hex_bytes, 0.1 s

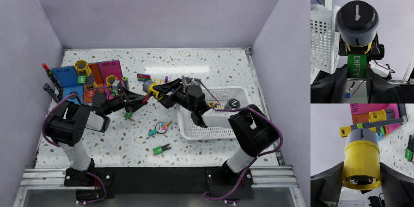R 9 794 503, -74 18 65, 9 98 -17, 56. L -51 796 466, 90 -2 44, -10 -98 16, 32. Camera 967, 0 87 49, 100 0 0

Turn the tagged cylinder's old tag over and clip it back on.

80080080080480A802825800800800800800800D1E
